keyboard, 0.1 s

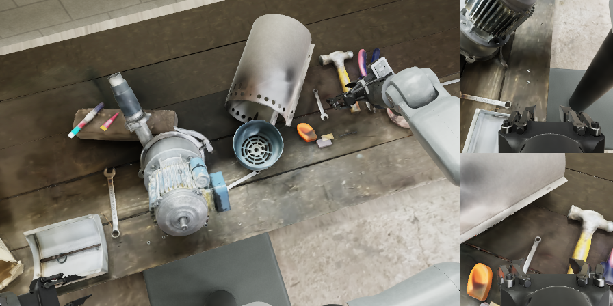R 310 1001 446, -26 89 37, 79 -2 61, 76. L -320 877 -72, 46 87 18, 37 0 -93, 40. Camera 1073, 0 97 26, 100 0 0

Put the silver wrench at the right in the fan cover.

R> a3 f4 s2 e4 x22
